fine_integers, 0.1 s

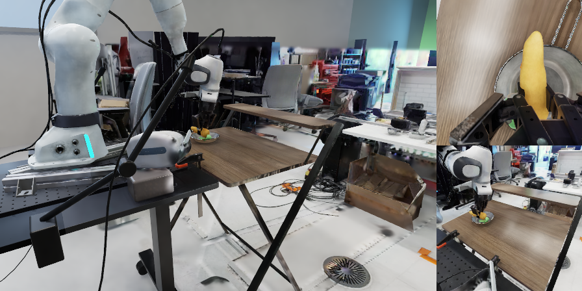R 515 169 45, -10 21 -97, 94 33 -3, 27. Camera -54 -945 370, 49 82 -30, 86 -51 0
51473,16921,4460,-17029,-23906,-1641,2715

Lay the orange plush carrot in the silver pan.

52941,17189,3025,-17047,-24058,-1926,30
